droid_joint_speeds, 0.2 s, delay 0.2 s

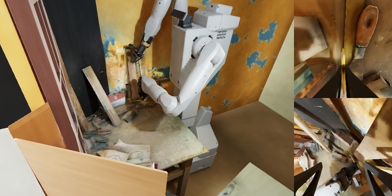R joints 11 -189 3 148 133 5 17, 402 -224 412, 59 -1 -80, -55 -74 -40, 90. L joints 49 20 -89 -102 -41 -14 78, 356 -143 76, -2 -15 -99, 12 98 -15, 7. Camera 763 1096 981, -28 -78 -56, -94 34 0

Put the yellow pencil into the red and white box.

[0.00, 0.00, 0.00, 0.00, 0.00, 0.00, 0.00, 0.01, 0.28, -0.08, 0.26, 0.17, 0.40, -0.05, 0.28, 1.00]
